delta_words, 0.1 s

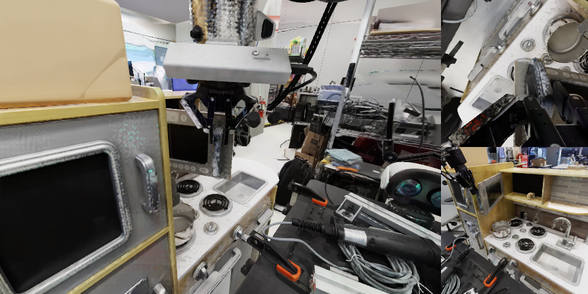R 2 112 343, 1 95 31, -100 0 1, 26. Camera 544, 2 36 93, 100 -5 0

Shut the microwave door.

R left 5 up 2 away 1 tipaway 0 open 1
